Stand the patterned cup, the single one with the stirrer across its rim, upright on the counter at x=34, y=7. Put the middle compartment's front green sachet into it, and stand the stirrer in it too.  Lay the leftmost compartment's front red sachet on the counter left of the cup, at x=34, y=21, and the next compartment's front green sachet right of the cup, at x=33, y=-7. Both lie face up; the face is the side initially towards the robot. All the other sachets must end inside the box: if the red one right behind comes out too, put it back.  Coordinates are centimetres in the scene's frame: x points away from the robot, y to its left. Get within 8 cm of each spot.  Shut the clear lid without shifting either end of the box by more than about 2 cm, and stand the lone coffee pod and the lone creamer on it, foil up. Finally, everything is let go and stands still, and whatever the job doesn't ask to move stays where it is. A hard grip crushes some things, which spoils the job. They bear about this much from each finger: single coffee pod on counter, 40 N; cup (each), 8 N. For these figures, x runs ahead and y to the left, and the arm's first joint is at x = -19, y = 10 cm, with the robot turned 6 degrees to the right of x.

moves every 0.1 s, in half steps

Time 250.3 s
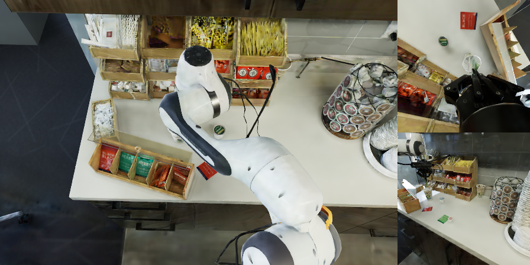C563 R489728382487599510422496437003e548656265

R470486504506494501497
R483492501504496499497
R496496501
R503500500
R507502499
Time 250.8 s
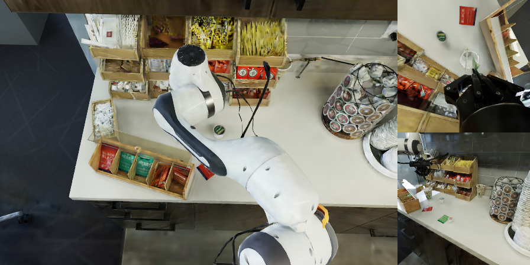C563 R485726382486598512424497435003e547655266

R507504499
R503504498
R502504496
R499502496
R499502496
hold
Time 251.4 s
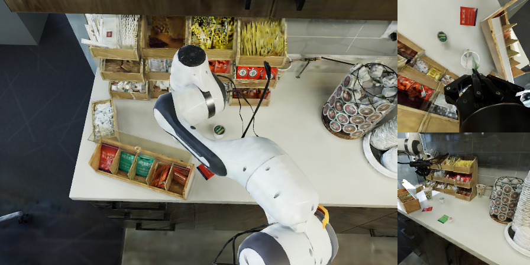C563 R486726382487598512424498435003e547655265

hold
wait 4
R494510502
R488520507
R483530511500502497497
R477536513
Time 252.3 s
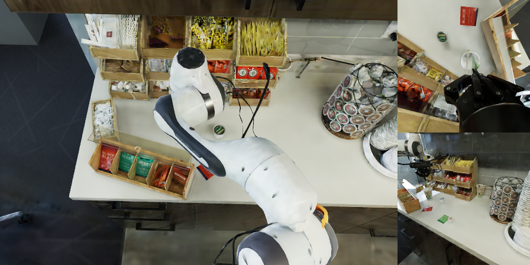C563 R486728382487598512424498435003e546655266

R477530513
R482520512e506520523
R487526513
R490536513
R489548512
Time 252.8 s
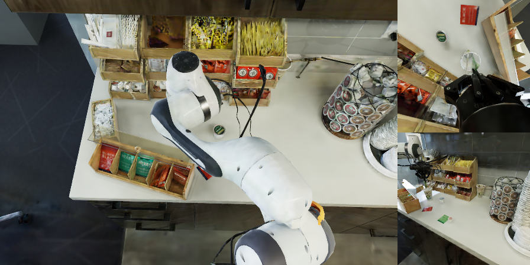C563 R485732383490599513424500436003e545656267

R487554510
R489554512
R490550510e525534528
R489544512e525534528
R487530510
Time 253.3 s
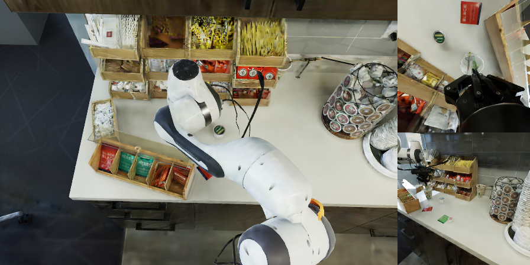C563 R485740383490599512424501436003e547658269

R485524510
R483520508
R483522508
R485524507
R485526507
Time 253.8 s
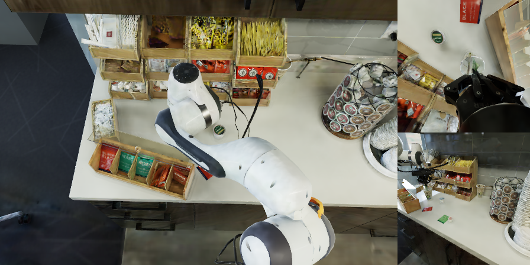C563 R485743383490599512424500435003e548660270

R486522508e525530521
R489516509e523528520
R486510508
R488506507
R487504506
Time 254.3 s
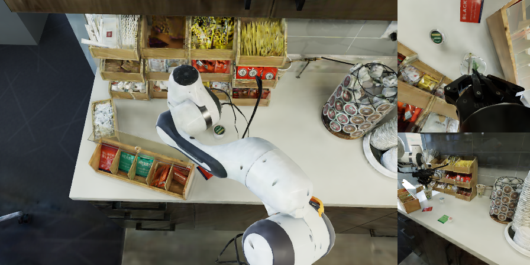C563 R485745383490599513424501436003e549661271

R487502506
R488504504
R494504505
R497502505
R498500504
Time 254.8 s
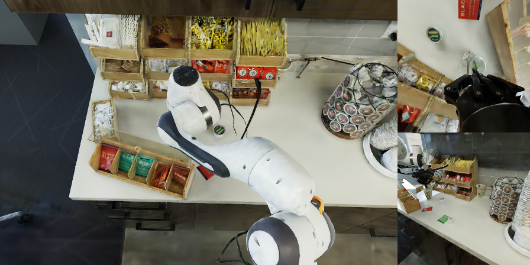C563 R483746384488598513423499436003e551663272

R500498503
hold
R500496497
R500498497
hold
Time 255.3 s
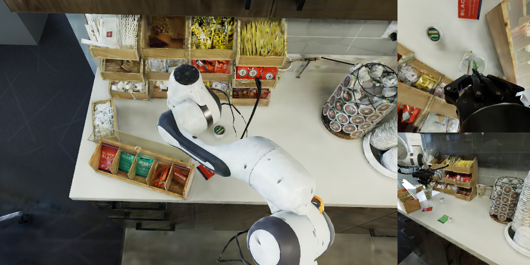C563 R483746384487598513423498436003e552664273

hold
hold
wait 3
R504500502
R503500500502500499514
R503500500502500499510
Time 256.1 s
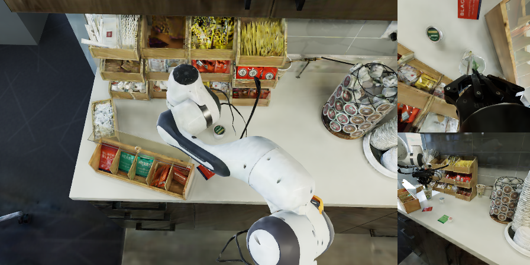C563 R483746384488598512423498436008e551664273

R503500500502500499510
hold
hold
hold
hold
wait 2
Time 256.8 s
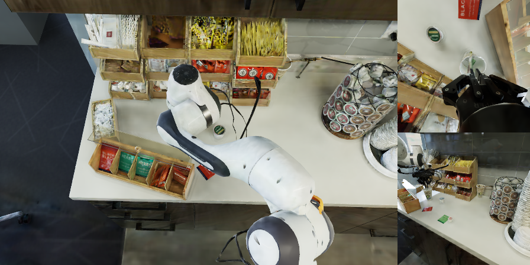C563 R483746384488599513423499436013e551663273

hold
R499464496
R497428490
R490398478498506501505
R483378460496512501500
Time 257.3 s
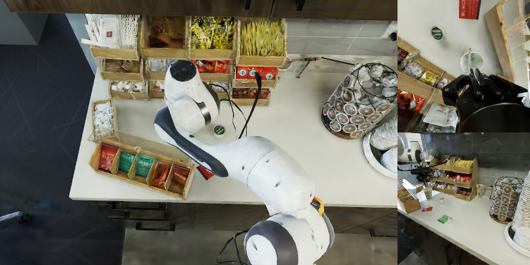C563 R483740385489598515423501436014e550661271

R470378437493526501519
R459386417491538502515e476442438
R451396403490548500528e469440433
R450404396490552500519
R470440421490538500514
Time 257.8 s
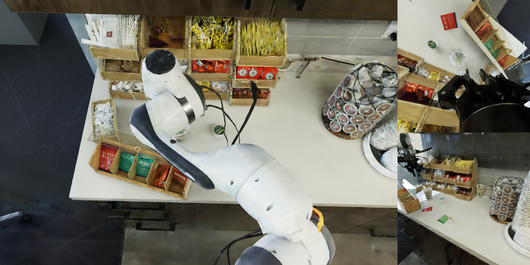C563 R472716372492598516410499457043e543651261

R490470446492524499509
R506494469493512501500
R509506480493506503500
R508508484491502505500
R503504485492502506500
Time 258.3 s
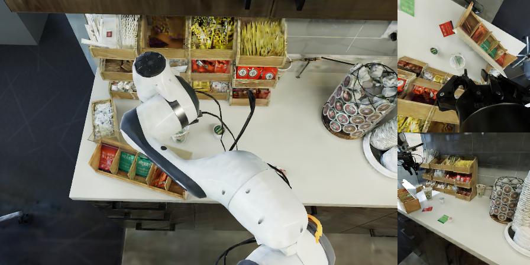C563 R473714368495599515407501464048e541648256

R499500486494500505500
R494498489495500504500
R493500495
R493502498
R496502501
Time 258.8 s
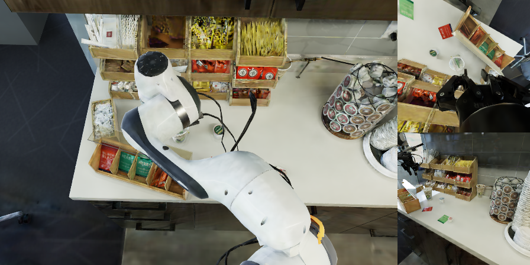C563 R473714367494599513407499465048e541648256

hold
hold
hold
R500496503
R500496503
R500496503
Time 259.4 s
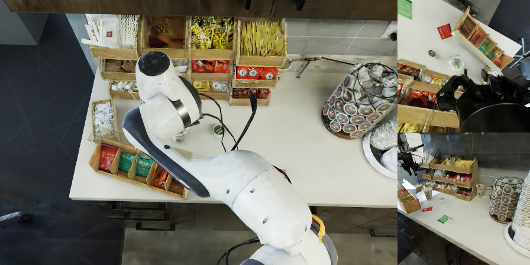C563 R472714367493599512407498465048e542648257

R500496503
hold
R500494500e500498497
R502480499504504502500e501494489
R502460496505508503500e503488478
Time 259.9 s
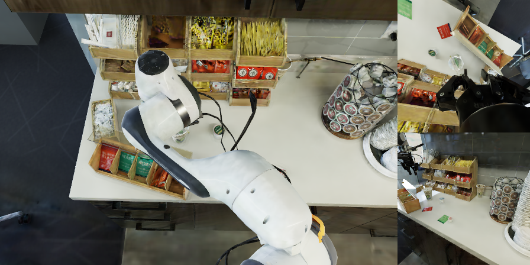C563 R472712367492599513406497465048e542648256

R504436489509514505500e503480462
R506418482511518507500e499472444
R507406474512524506500e491464431
R504406463512528503500e476458419
R498416456513530500500e460456412
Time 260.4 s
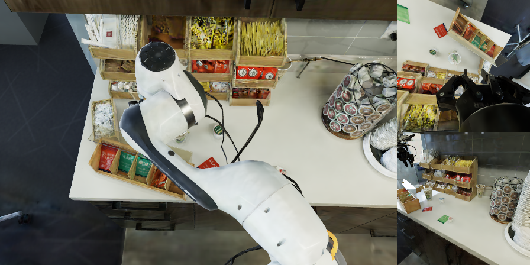C563 R471696364486597520404492475048e545645250

R488438453509532495500e443458413
R480472452507534492500e427462418
R471508457501536489500e413468429
R466542463497536487500e403476442
R463576473492536486500e396484460
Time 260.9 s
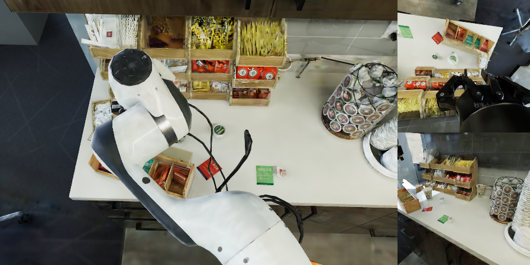C563 R464682353490596527401490495048e536639236

R463604483489536486500e396492478
R468626492484536487500e399500496
R473642498481536489500e408506512
R478650502479534493500e419512524
R484650505478530495500e431514532
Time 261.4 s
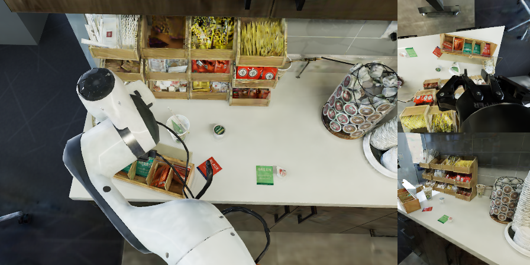C563 R456698348500598519401497516048e522638234

R489642506479528496500e443516535
R495628507482524499500e456516535
R498612507484520500500e468514533
R503590507488514502500e481512528
R507568509491510502500e488508520
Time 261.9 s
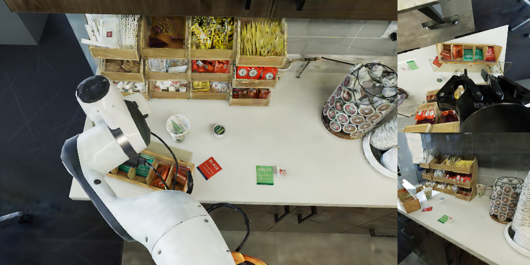C563 R454712347503599511404500527048e515640237

R509554508494508502500
R509548508494506502500
R509546508496504501500
R509546508496504501500
R509546508
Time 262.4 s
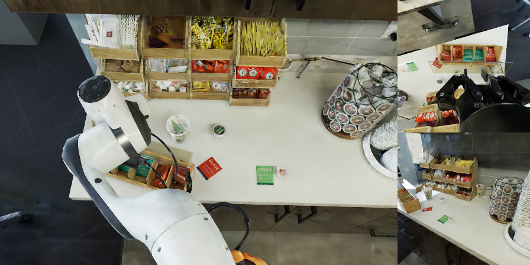C563 R454714347503599510404500529048e515640238

R509542508
R506532508
R502518503
hold
R498496497
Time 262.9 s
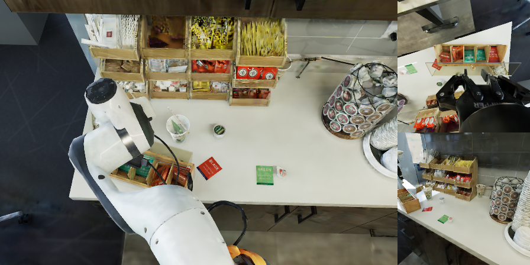C563 R455719349503600508405501530048e514641240

R499492498
R500492497
R502492499
R502492499
R502494499
R502496499
